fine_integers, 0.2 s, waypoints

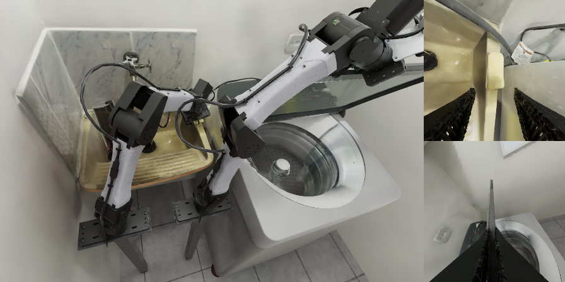R 40 -555 709, 11 -95 -31, -92 2 -40, 10. L 386 -211 260, 52 -28 -81, 7 -93 36, 66. Camera -255 15 904, 58 -30 -76, -29 -94 15
4031,-55532,70923,12661,-17503,13718,1037,38589,-21147,26049,26912,2447,7401,6553

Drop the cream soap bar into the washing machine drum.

3640,-56269,70344,12327,-17711,13541,0,38462,-20660,25780,27118,2680,7286,6610
